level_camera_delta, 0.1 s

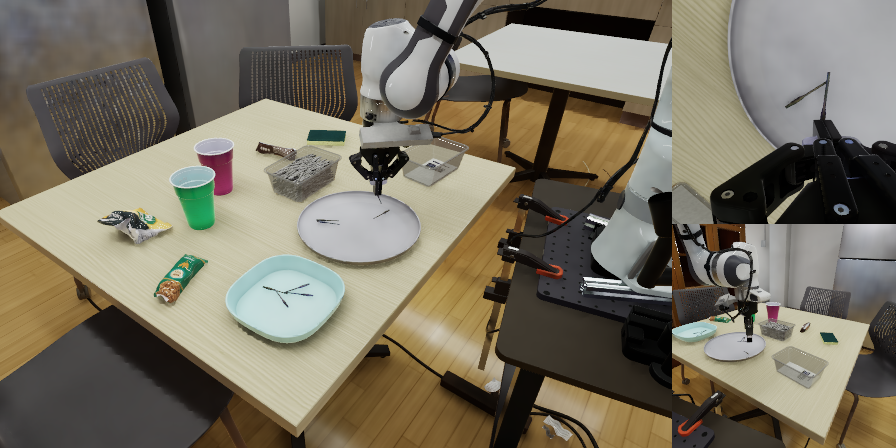R 89 521 874, 0 100 0, -99 0 -16, 3. Camera 583, 0 58 82, 100 1 0

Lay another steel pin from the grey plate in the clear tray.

R513496520500493500497
